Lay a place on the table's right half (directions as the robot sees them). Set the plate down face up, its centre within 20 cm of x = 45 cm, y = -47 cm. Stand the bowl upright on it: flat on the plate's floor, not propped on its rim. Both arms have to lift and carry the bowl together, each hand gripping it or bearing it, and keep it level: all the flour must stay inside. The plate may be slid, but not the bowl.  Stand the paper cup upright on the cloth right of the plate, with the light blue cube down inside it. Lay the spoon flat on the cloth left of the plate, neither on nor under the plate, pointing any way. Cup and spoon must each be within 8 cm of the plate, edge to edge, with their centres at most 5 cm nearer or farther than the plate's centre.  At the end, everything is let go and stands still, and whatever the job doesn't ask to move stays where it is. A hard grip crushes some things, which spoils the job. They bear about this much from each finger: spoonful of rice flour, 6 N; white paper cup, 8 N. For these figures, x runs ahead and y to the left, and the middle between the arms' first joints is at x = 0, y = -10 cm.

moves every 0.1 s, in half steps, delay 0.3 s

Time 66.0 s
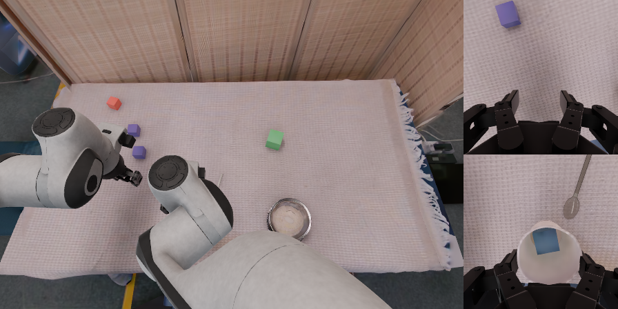C566 R476686286497600497600503499070e538554214 L428682308500600500596500471054e423552212

R621486486504500492500 L578534506
R597492488502500492500 L558526507
R593494488502500494500 L560526509
R593494490 L564524511
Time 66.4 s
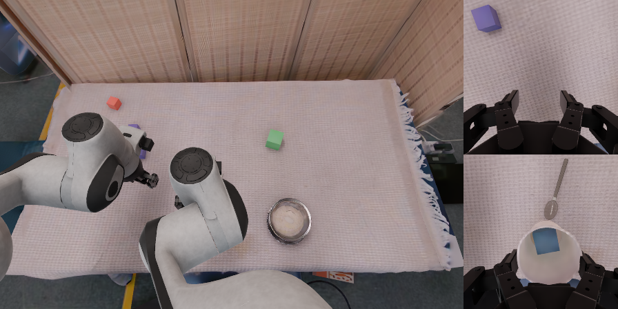C566 R486680286497600499600503499070e535552201 L438684308499600500596501470054e425552213

R601492489 L572526511
R583492490 L561524513
R585492490 L565526513
R587492490 L569528515
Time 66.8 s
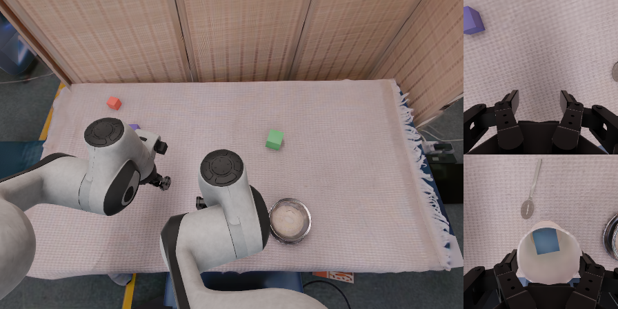C566 R501680286498600499600502499070e534551195 L447688307499600501595501470054e428553216

R599492490 L575528515
R582492492 L563524515
R585492490 L567526515
R587492490 L569528515
